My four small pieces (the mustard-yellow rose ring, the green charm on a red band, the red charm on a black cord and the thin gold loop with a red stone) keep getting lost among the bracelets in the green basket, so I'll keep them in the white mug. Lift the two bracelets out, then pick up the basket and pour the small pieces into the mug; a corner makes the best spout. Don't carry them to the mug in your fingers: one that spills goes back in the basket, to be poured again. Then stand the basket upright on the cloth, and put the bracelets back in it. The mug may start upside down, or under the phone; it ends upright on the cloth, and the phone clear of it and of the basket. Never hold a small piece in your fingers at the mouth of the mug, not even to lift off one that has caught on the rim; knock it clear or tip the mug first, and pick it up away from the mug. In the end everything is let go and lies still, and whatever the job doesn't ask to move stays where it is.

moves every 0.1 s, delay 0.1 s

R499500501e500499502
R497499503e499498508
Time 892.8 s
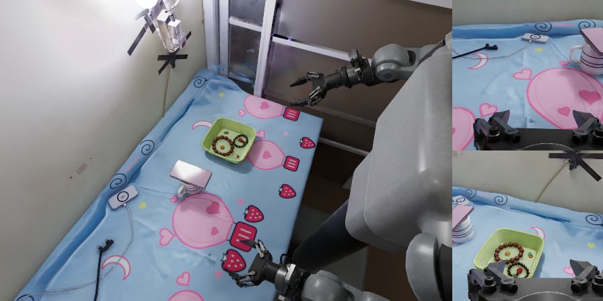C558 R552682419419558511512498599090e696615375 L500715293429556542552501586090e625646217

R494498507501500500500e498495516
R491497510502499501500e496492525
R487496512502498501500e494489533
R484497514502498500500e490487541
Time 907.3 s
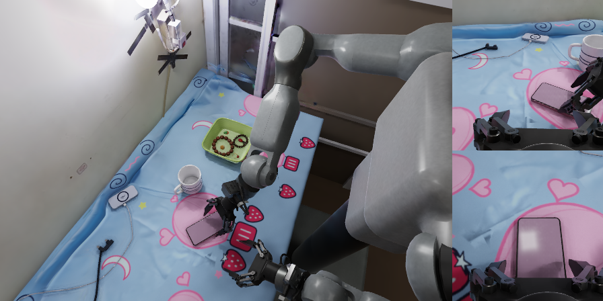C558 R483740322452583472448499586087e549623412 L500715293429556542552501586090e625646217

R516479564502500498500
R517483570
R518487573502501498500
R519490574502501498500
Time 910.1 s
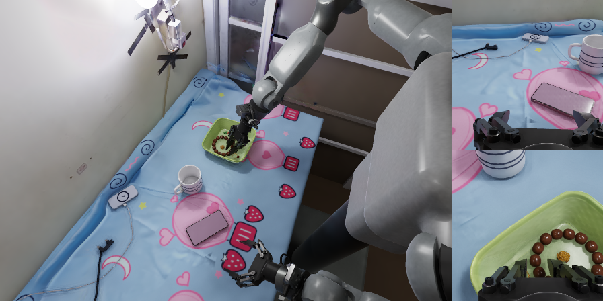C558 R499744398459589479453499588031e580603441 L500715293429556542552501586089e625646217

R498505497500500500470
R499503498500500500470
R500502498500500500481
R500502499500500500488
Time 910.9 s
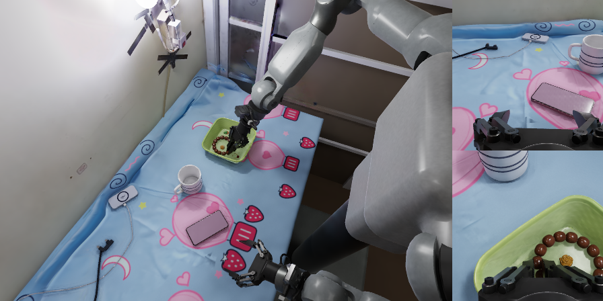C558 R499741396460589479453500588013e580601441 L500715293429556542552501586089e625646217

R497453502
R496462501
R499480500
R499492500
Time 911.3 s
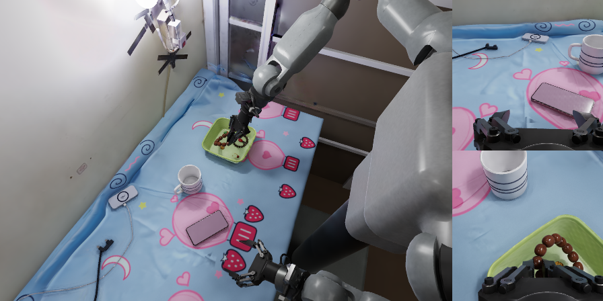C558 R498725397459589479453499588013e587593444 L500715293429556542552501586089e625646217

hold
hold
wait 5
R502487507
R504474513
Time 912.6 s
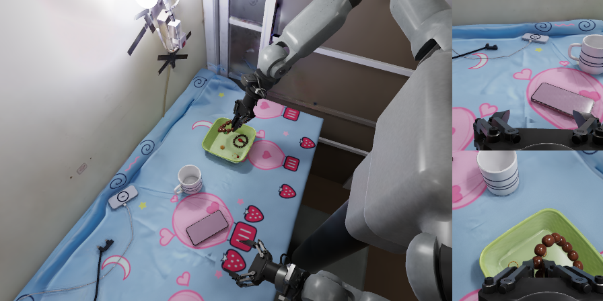C558 R504717410460589478451500587013e600588447 L500715293429556542552501586089e625646217

R521503570e527495502
R520506566
R515524548
R510542533
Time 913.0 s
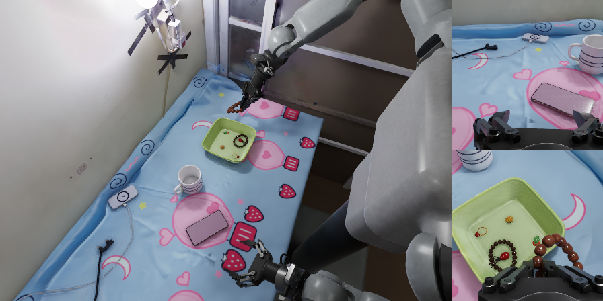C558 R512719434459588478453499588013e609587448 L500715293429556542552501586089e625646217

R509553514
R507553506
R503544500
R502538499
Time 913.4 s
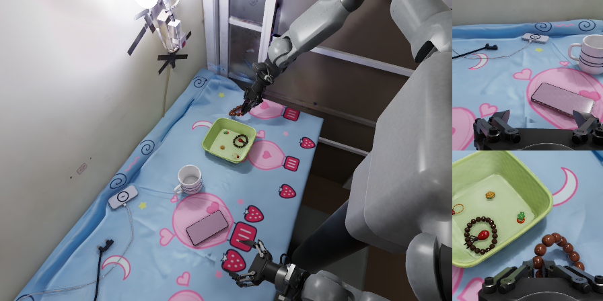C558 R514736441458589479454499589013e601594447 L500715293429556542552501586089e625646217

R500526499
R501517499
R499507500501499500514
R498503500500500500514
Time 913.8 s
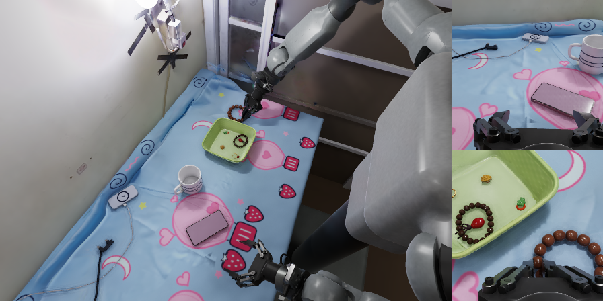C558 R515745441459589479453500588014e595599446 L500715293429556542552501586089e625646217

R498501500500500500512
hold
hold
hold
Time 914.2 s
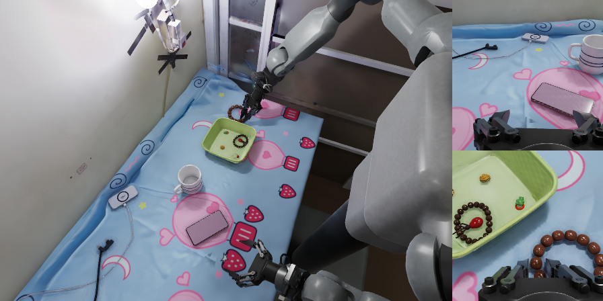C558 R515745441459589479453499589026e595599446 L500715293429556542552501586089e625646217

hold
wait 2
R502483501
R504467501
R503452487501510497500
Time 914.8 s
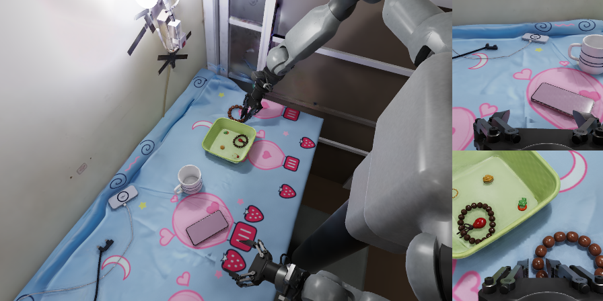C558 R515742440460589479452499588026e597597446 L500715293429556542552501586089e625646217

R503448470502519493500
R498455444500521492500
R496466435500522492500
R500488433501520491500
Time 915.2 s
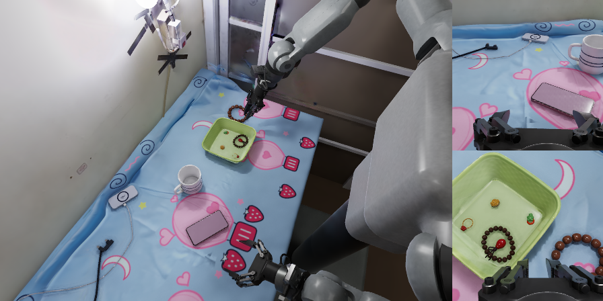C558 R518726429467594493480500598026e604589447 L500715293429556542552501586089e625646217

R501504435501518491500e446500491
R504516451500513492494e445502489
R503518466501507493494
R503512485501503496500
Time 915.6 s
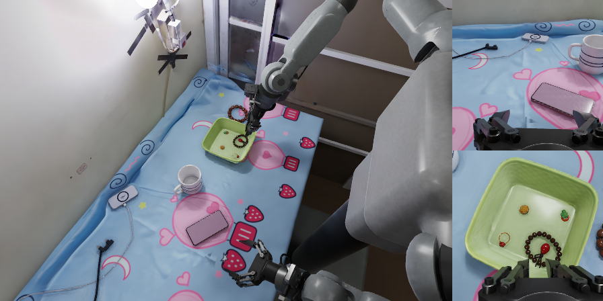C558 R518727409477597501505500600023e590589445 L500715293429556542552501586089e625646217

R500504492
hold
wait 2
R491514500
R483529499
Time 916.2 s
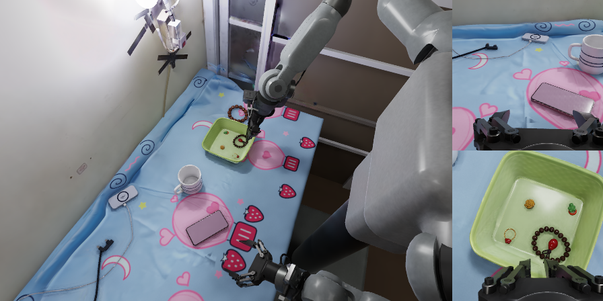C558 R518730406479598502507499600021e584592443 L500715293429556542552501586089e625646217

R484538499
R489539499
R495528499
R499517499
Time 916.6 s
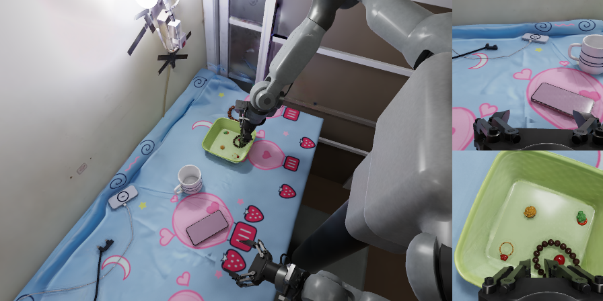C558 R512743406479598502507499600021e575598440 L500715293429556542552501586089e625646217

R499507499500499500480
R499503500500499500480
R501502500500500500489
R501501500500500500495
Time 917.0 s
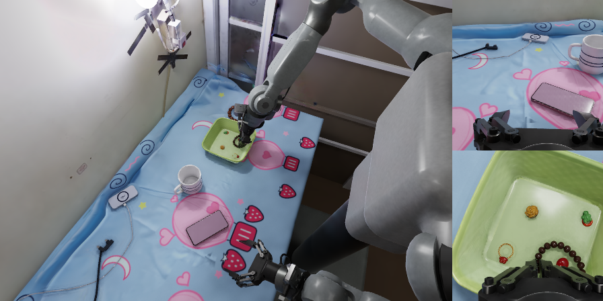C558 R511746406479598502506499600007e573600439 L500715293429556542552501586089e625646217

R501492500500500500495
R502482500500500500495
R501468501
R500461502
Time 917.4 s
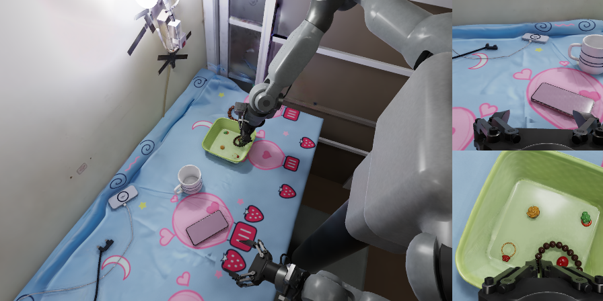C558 R512742405479598502505499600007e575598439 L500715293429556542552501586089e625646217

R498464502
R498470501
R498483501e503486501
R498493501e499492499
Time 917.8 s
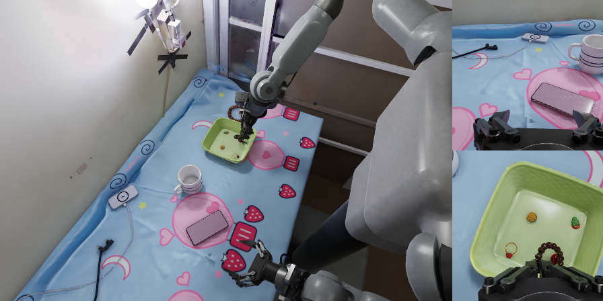C558 R512730406479598502506499600007e580591442 L500715293429556542552501586089e625646217

hold
hold
hold
R504487497
R507476494
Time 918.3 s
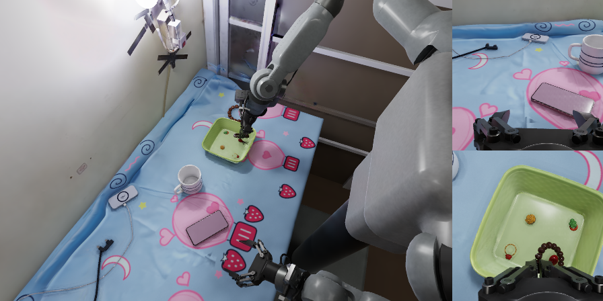C558 R512728406479598502506499600007e580589442 L500715293429556542552501586089e625646217

R522477484
R536485476
R548496468e515498505
R549502467e510502503
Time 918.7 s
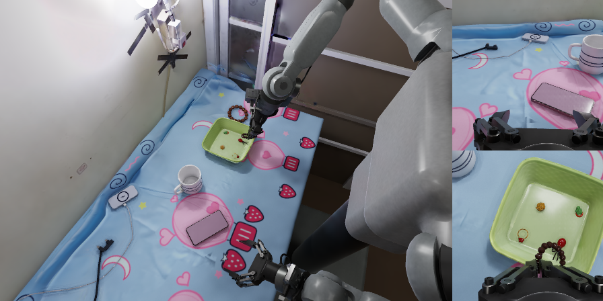C558 R521721399478598503506499600007e585587443 L500715293429556542552501586089e625646217

R541517473
R532532479
R521544489
R512549495
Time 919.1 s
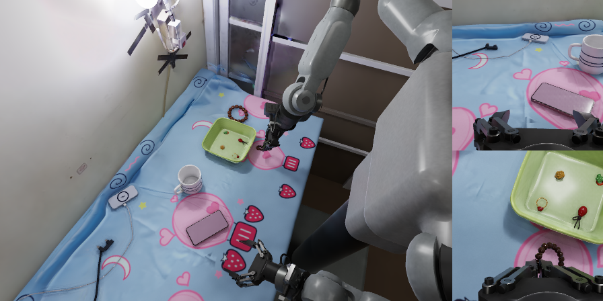C558 R534729389477597502506499600007e585591443 L500715293429556542552501586089e625646217

R506542499
R505533499
R503521499
R502514500
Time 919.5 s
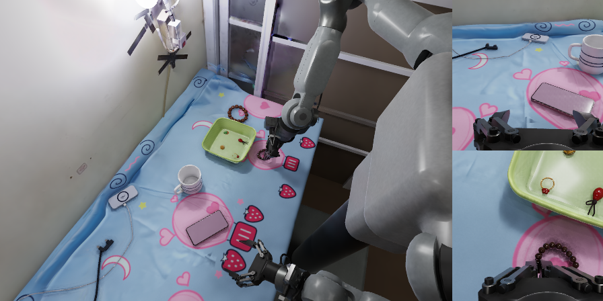C558 R536743389479598502506499600007e578600441 L500715293429556542552501586089e625646217

R500507500500500500514
R500502500500500500511
R500500500500500500508
hold
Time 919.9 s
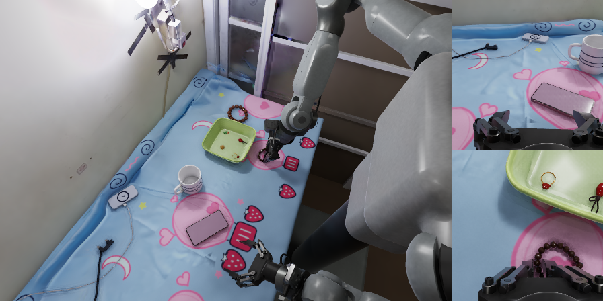C558 R536746389479598502506499600016e577601440 L500715293429556542552501586089e625646217

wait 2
R500487500500499501500
R502474501500498501500
R500473507499490507500
R496478512499482513500
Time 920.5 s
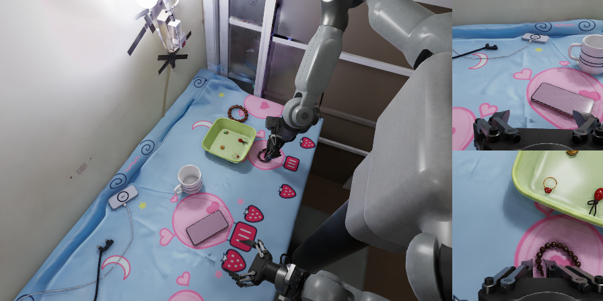C558 R535740388476597500501500600016e581598442 L500715293429556542552501586089e625646217

R501486518499479513500
R500489518499478514500
R499492521500479515500
R498493523500479515500
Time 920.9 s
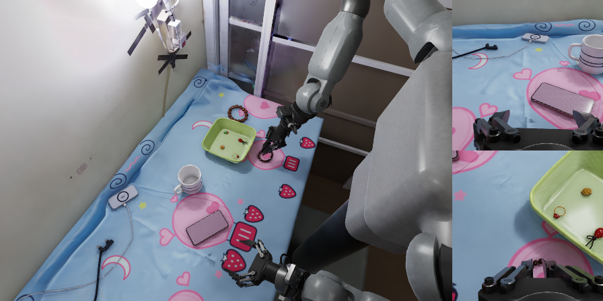C558 R533733392457590487467499595016e595591446 L500715293429556542552501586089e625646217

R497494523499478515500
R496494525500478516500
R497496526500478516500
R497497524500478515500
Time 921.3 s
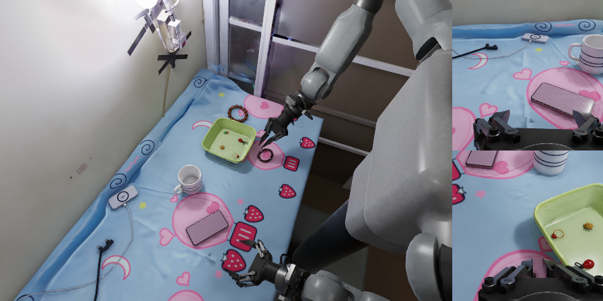C558 R530730397445577467438489578016e605589448 L500715293429556542552501586089e625646217

R497499525501478515508
R498500523500478515508
R497503520500480512514
R497505517501483510510
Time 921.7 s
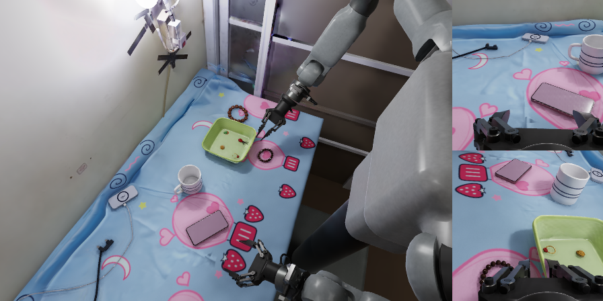C558 R528727404442563448421473555024e605592448 L500715293429556542552501586089e625646217

R498504511501487508510e501519500
R499504509501491505506e530527501
R499501507500497503500
R499500509
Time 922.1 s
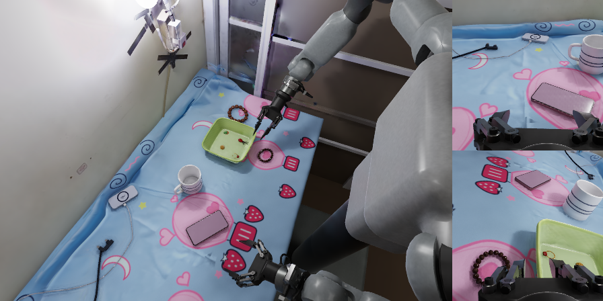C558 R526727407447558438415465539036e605599448 L500715293429556542552501586089e625646217

R503502503
hold
R500500502
hold
hold
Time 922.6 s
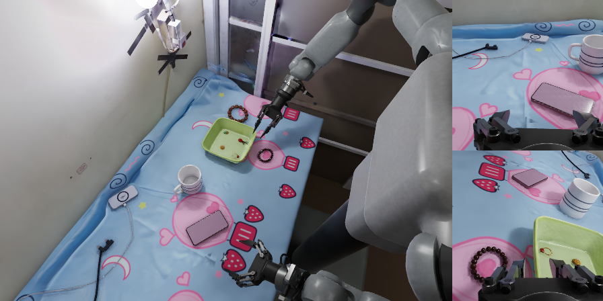C558 R527728408446557438416464540036e608601448 L500715293429556542552501586089e625646217

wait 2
R494510495
R488520490500502500500
R486526483
R486527482
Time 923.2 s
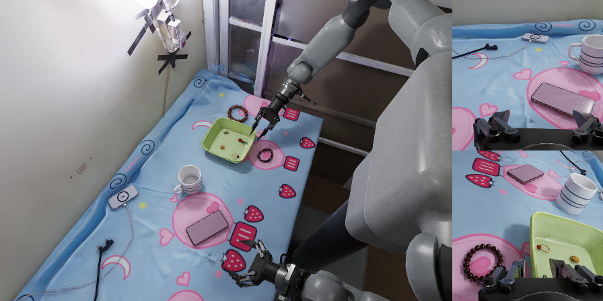C558 R523732407444557440417463542036e605604447 L500715293429556542552501586089e625646217

R490520487500499499490e490520495
R494512490500499499490e500515497
R497505496500500500467
R500504500500500500472
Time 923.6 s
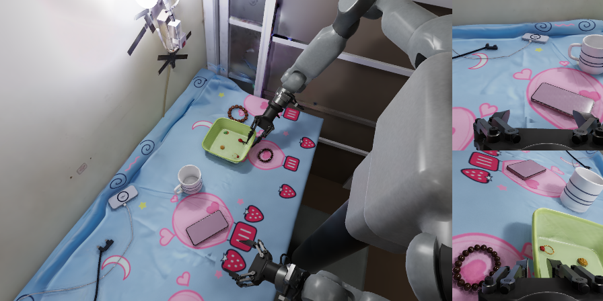C558 R519738403445557439417464542023e600610445 L500715293429556542552501586089e625646217

R500502500500500500484
R500502499500500499494
R501492499500500499494e515498502
R501482499501500500494e523491504
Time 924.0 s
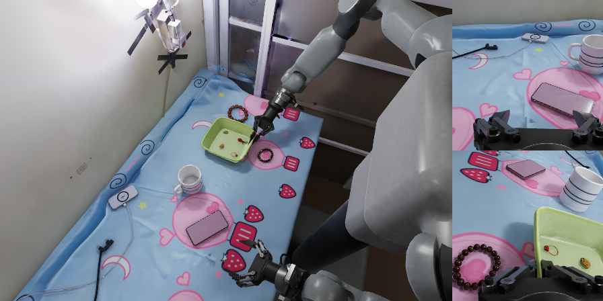C558 R519738403445557439416464542008e601610446 L500715293429556542552501586089e625646217

R501476500
R500477501
R497484501
R497492501
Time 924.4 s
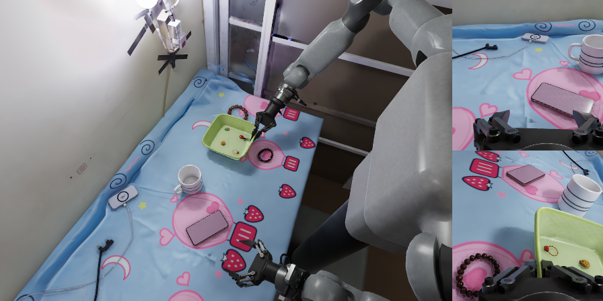C558 R520731403445558440416464542008e608607447 L500715293429556542552501586089e625646217

R499497500
R499498499
R499498499
R499498499
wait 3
R488494499503501501494
R477488498507502501494
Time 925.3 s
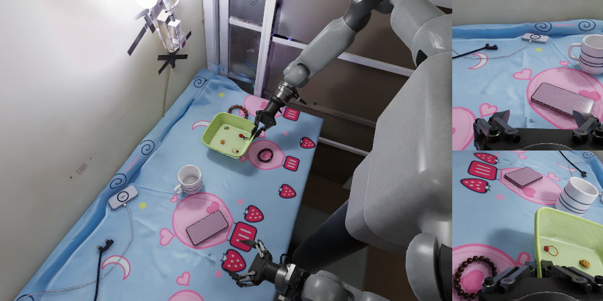C558 R519730403445558440417464542008e609606447 L500715293429556542552501586089e625646217

R460477496511503504494
R449470495514504505494
R442466492515505506494
R439464490516505507494
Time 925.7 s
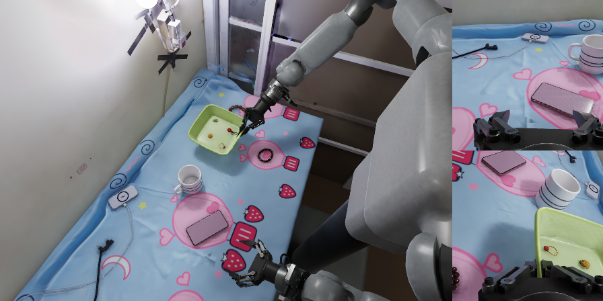C558 R504723404440567456420454540008e608602447 L500715293429556542552501586089e625646217

R443467487516503506494
R447469485516501506494
R454474483517499506494
R461478480517497506494
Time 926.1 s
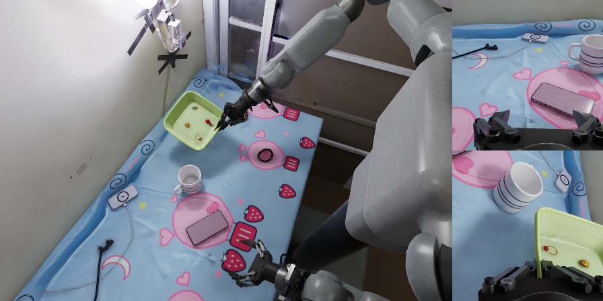C558 R483712403433570478427440531008e600599447 L500715293429556542552501586089e625646217

R471485477517494506494
R477489476518492506494
R486495474519490506494
R492498472519488505494
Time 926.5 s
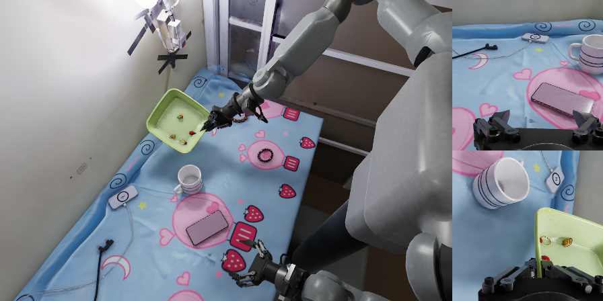C558 R472706398428569492431428509008e587597444 L500715293429556542552501586089e625646217

R496501476516489504494
R496500480513491503494
R498500488507495502494e483494493
R499500492e491495496
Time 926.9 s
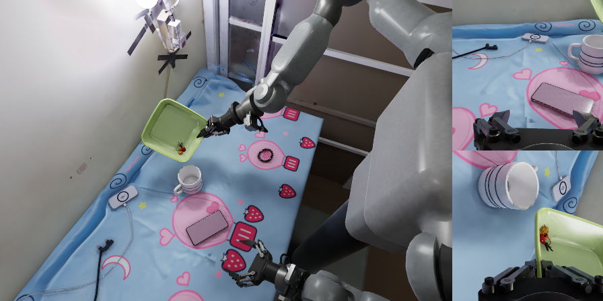C558 R470705390425566497435425485008e578596441 L500715293429556542552501586089e625646217

hold
hold
hold
hold
R499500497506497503494
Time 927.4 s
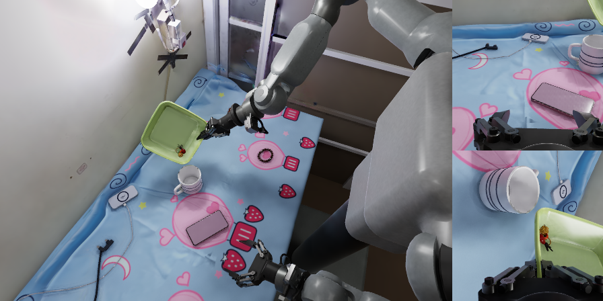C558 R470705389425566496435425484008e576595440 L500715293429556542552501586089e625646217

R499500494513493506494
R502502488514491506494
R503503487513491506494
R503503489511493506494
